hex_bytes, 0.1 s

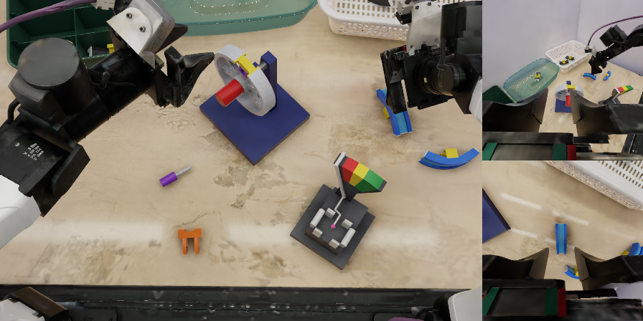R 275 763 390, -15 85 50, 95 -1 30, 60. L -67 543 350, 71 9 70, 69 6 -72, 48. Camera 848, -1 94 33, 100 1 0

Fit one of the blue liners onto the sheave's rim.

8008008008008008004D878D8587997EC85E8146F7
